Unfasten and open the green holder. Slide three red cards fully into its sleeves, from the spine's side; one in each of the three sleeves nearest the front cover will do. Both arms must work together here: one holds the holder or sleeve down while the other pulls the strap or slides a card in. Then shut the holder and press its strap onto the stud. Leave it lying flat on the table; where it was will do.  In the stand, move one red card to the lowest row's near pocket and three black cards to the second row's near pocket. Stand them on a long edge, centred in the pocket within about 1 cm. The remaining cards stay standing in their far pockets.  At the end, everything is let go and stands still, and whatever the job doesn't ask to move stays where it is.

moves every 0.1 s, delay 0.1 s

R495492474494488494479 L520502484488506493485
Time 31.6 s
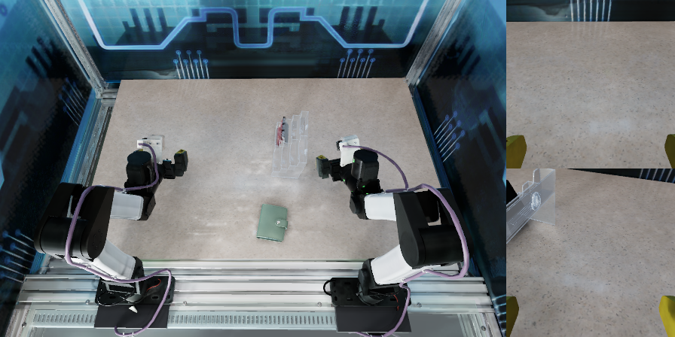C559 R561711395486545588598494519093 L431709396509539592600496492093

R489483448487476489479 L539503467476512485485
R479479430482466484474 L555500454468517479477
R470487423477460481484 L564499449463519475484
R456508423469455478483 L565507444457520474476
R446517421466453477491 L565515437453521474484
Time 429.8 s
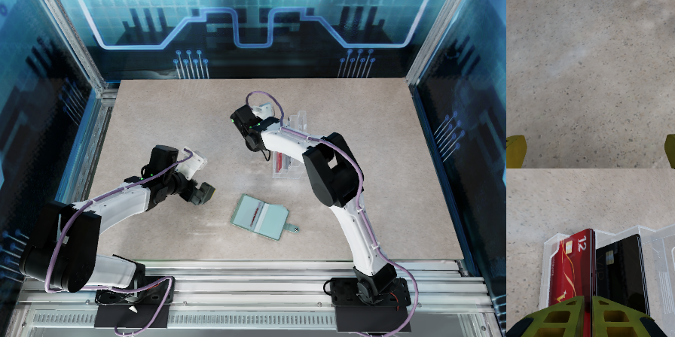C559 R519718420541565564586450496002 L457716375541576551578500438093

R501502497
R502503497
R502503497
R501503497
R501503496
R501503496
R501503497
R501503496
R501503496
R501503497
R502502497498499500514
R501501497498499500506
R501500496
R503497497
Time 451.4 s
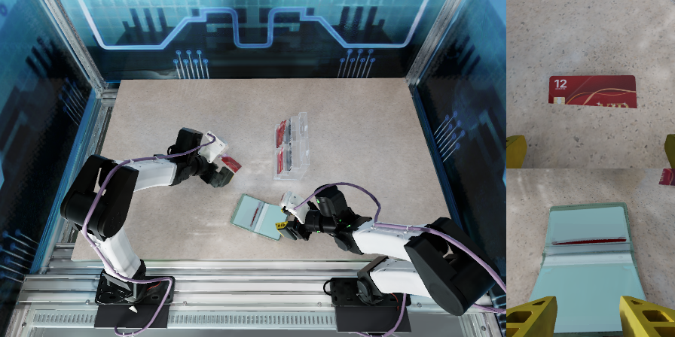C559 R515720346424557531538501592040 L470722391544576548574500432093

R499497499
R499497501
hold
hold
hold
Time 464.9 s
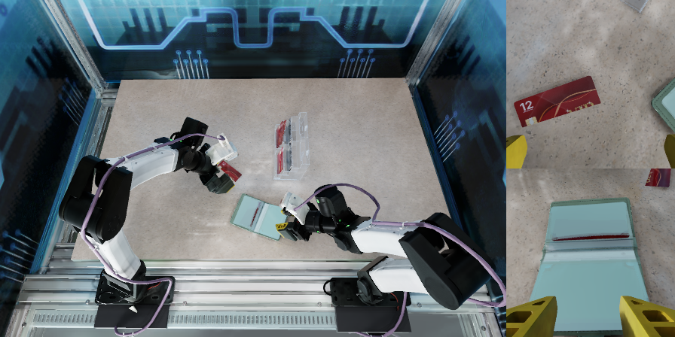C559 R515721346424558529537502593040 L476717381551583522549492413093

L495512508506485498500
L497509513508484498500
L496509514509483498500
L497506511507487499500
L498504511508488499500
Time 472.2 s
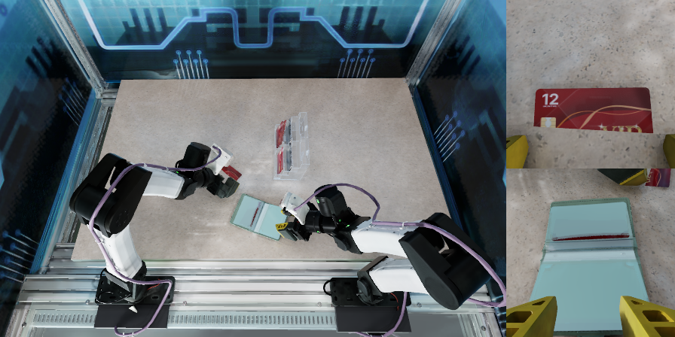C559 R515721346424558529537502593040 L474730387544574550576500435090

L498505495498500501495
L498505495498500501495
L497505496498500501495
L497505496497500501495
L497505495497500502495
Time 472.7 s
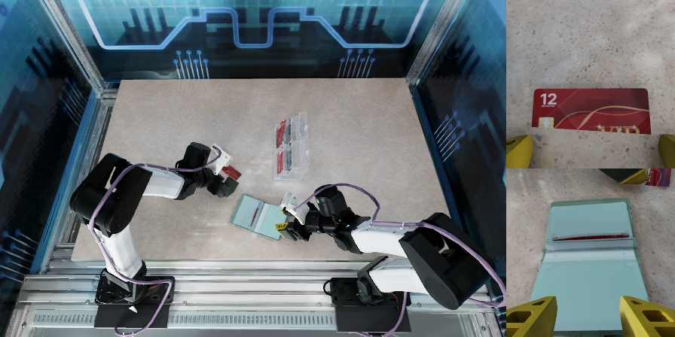C559 R515721346424558529537502593040 L474730387544574551576500434084

L498505495497501502508
L498505496
L498505496
L498504496
L499504496
L499504496
L499504496
L498504496
L498504496
L498501496
L499499496
L499496496
L499492496
L498488496
L498484496
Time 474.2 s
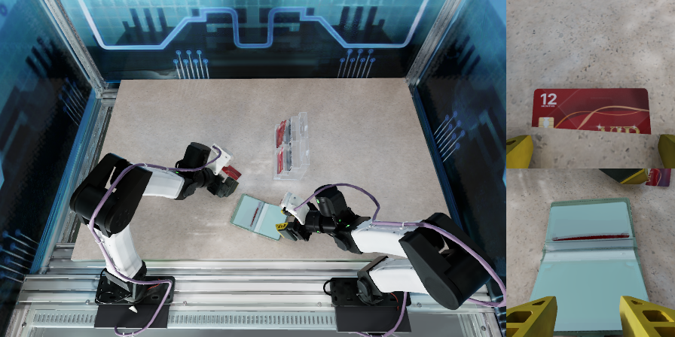C559 R515721346424558529537502593041 L474730387544574551576500434084

L499479497
L500474499
L502470503
L504465506503500498500
L505461509505500497500
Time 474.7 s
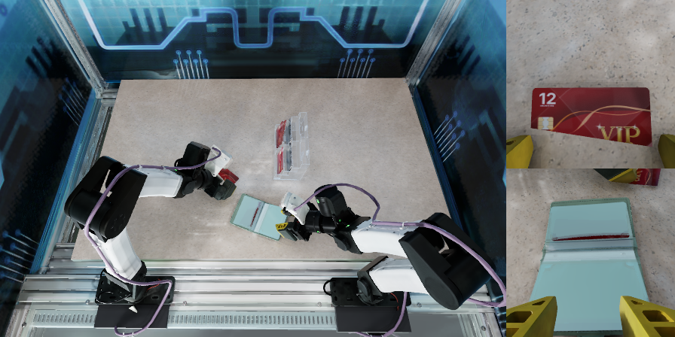C559 R515721346424558529537502593041 L472730383541580545575498434084

L507456512507500496500
L508457515508499495500
L510457519510500494500
L512457522512500493500
L513458523513500493500
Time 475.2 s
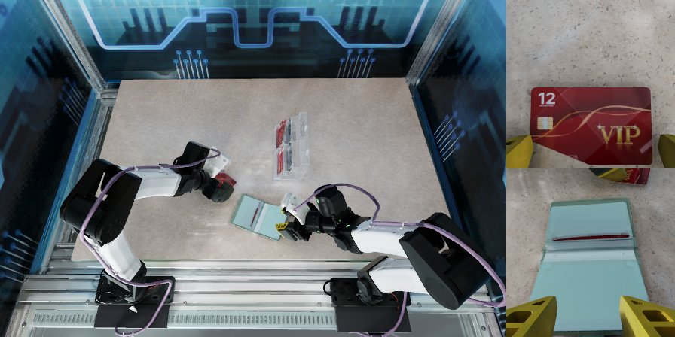C559 R515721346424558529537502593041 L471729380538583540575497434084

L512458523513500493500
L513458523513500493500
L511461522512499493500
L509471516509500495500
L505486509505500497500
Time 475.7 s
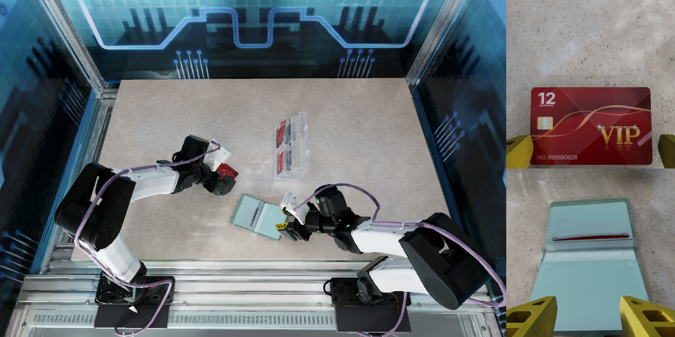C559 R515721346424558529537502593041 L473721384542579546575499434084

L503495504502500498500
L502498503
L502499502
L502499502
hold
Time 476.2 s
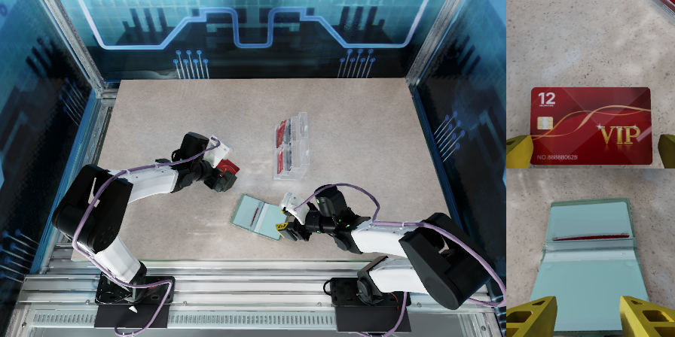C559 R515721346424558529537502593041 L474719385543577548575500434084

hold
hold
hold
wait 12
L503500495500508501500
L507498491499517502500
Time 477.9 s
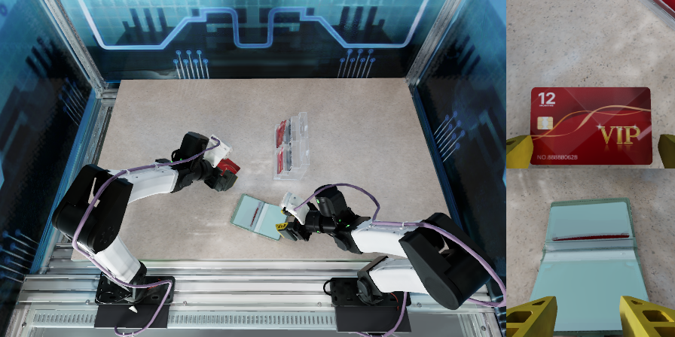C559 R515721346424558529537502593041 L474719385544576548575499434084

L510497487499525503500
L510498483498529504500
L510503478497532505500
L509506474495533506500
R501503500502499503500 L509507472495534506500
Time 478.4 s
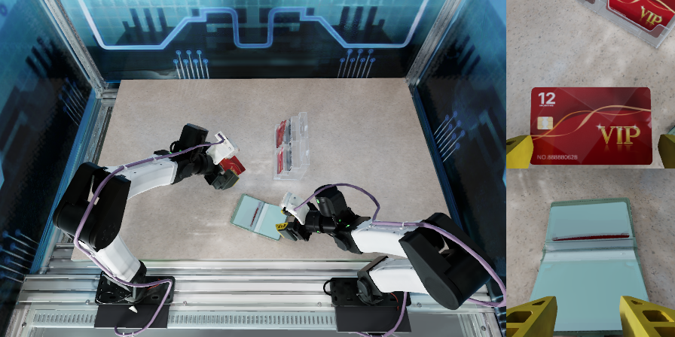C559 R515721346424558529537502593041 L479714384555575537554501416084

R501506500505498507500 L508506471495534506500
R501506499505498506500 L508506468495534505500
R499501500504498505500 L508505466494534505500
R495493504506497505500 L508505463493534505500
R495497504505498504500 L509505461493534505500
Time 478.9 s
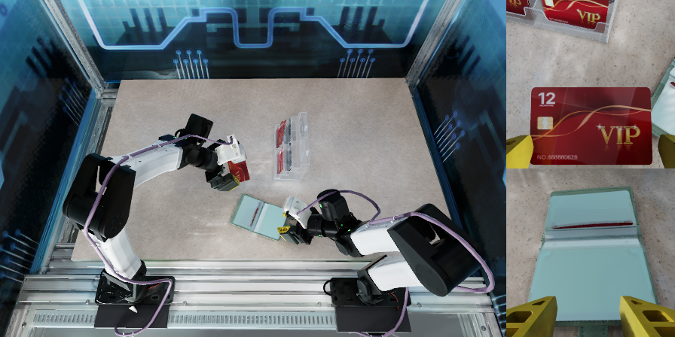C559 R517724345422555530537502593041 L484712380561578515520503402084

R497503502503498503500 L507506459493534506500
R498506500502498502500 L507507457492534506500
R499503499502498502500 L506508456492534506500
R499500500502499502500 L503508456491533506500
R499499500502499502500 L501509456491524506500
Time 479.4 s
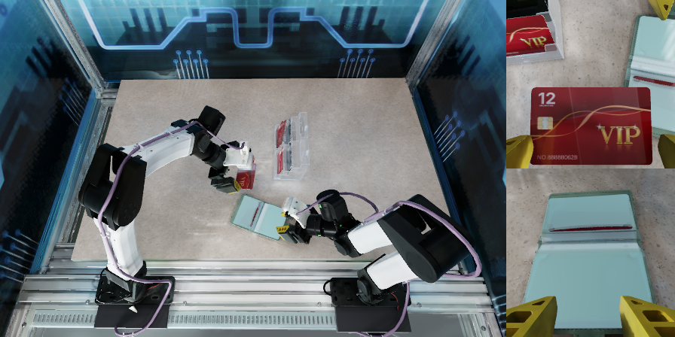C559 R516726346421554530536501593041 L489711375559581494483505402084

L500509457492516506500
R500501498 L499510456492509506500
R500502498 L498511456493506507500
R500501498 L496512454494503508500
L497509457497501508500
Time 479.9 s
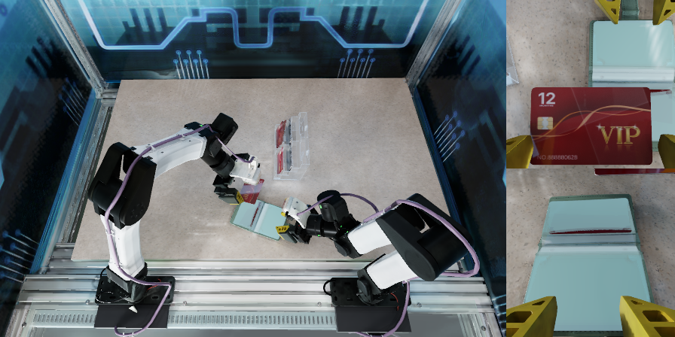C559 R516725346421553531536500593041 L493715364553582481466500406084

L496502470499500506500
L494500482499499505500
L491501489499499504500
L489502490498499505500
L489502489498499504500
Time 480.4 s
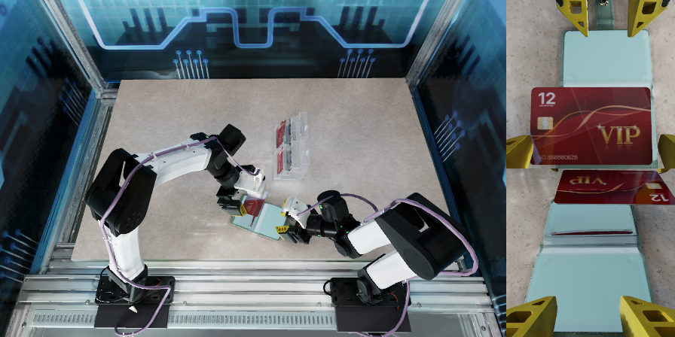C559 R515725346420552530536500593041 L495716357551584479464499407084

L488502488498499505500
L490501489498500504500
L493499492498500503500
L495500494498500502500
L495502494498500502500
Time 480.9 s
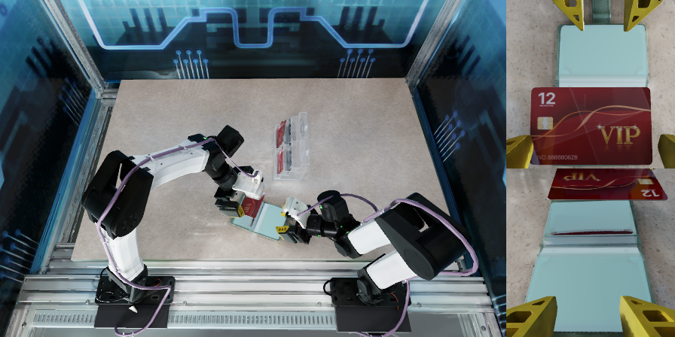C559 R515725346420552530535500593041 L493716356550585481465499406084

L497502495
L498501497
hold
hold
hold
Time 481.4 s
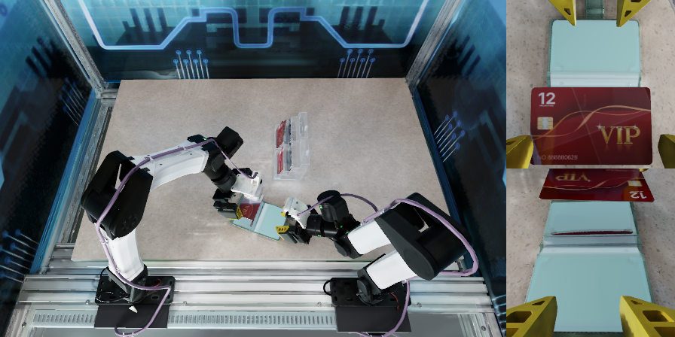C559 R515725346420552530536500593041 L492716355548585479465496406084

hold
R501503500
R501506500
R500507500
R499506501
R500506500
R501505499
R502505499
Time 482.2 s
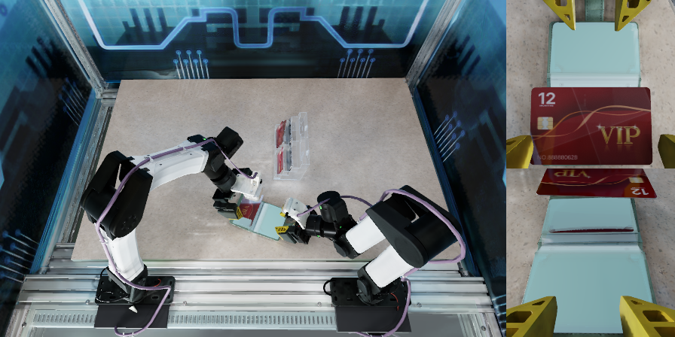C559 R515726346419551530535500594041 L492716355548585479465496406084

R503505499
R503505499
R502505499
R502505499
R502505499
R502505499
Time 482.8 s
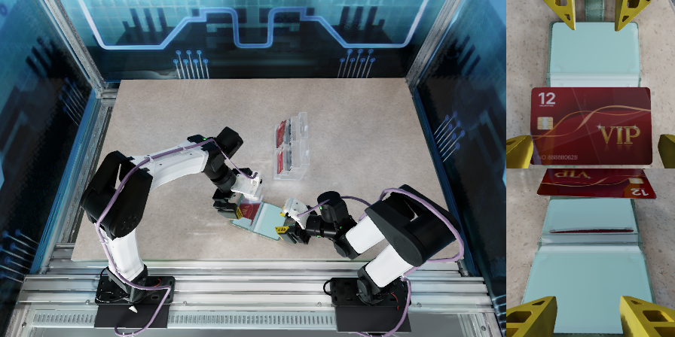C559 R515726346419550530535499594041 L492716355548585479465496406084

R502505499
R502505498
R502504498 L502502500
R502504498 L503505498
R502505498 L503508498501500499500
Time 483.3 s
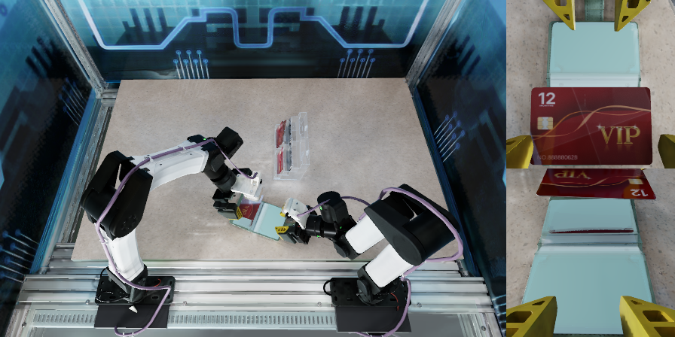C559 R515726346419550530535499594041 L492716355548585479466496406084

R502505498 L505509498
R502504498 L507508500503501498500
R503504499 L508507502504501498500
R503504499 L507505503504501498500
R503504499 L507507503504500498500
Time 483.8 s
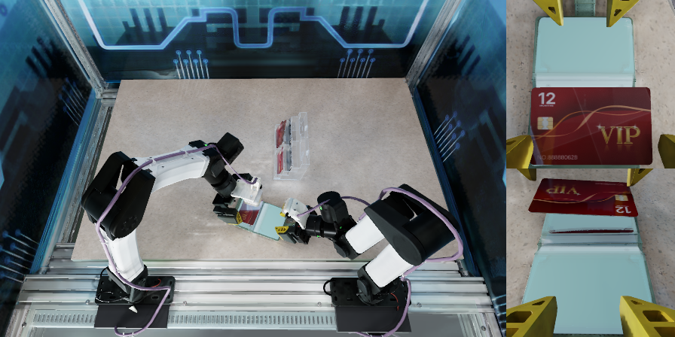C559 R515726346419550530535499594041 L492719352547585478465495406084

R502504499 L507508503504500499500
R502503499 L506506503504500499500
R502503499 L505503505503500499500
R502503499 L504502506503500499500
R502503499 L504502505
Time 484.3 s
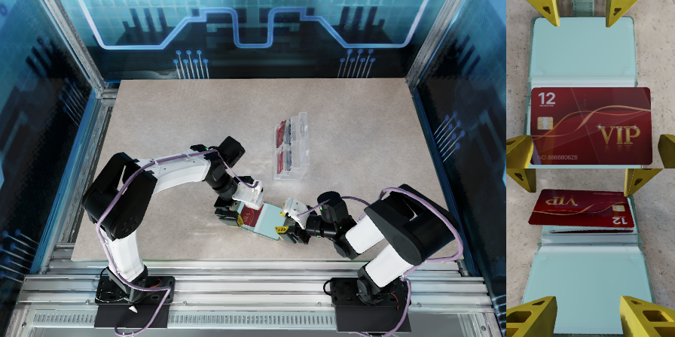C559 R515726346419550530535499594041 L493721352548585479465497407084

R502503499 L503502505
R502503499 L503502505
R502503499 L502502504
R502503499 L502502502
R502503499 L501502501
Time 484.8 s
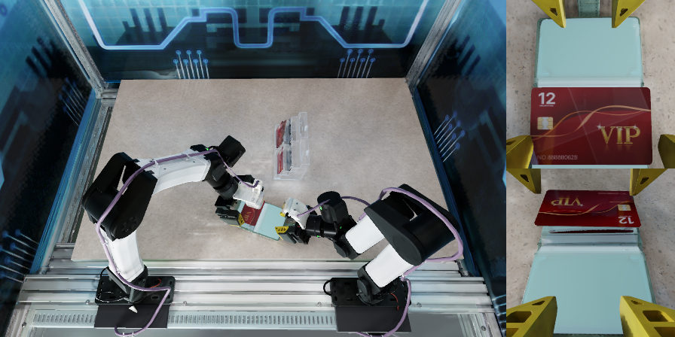C559 R515726346419550530535499594041 L493721353548585481465499406084

R502503499 L501502500
R502503499
R502503499
R502503499
R502503499
R502503499
R502503499
R501503499
R502503499
R502503499
R502503499
R502503499
R502503499
R502503499
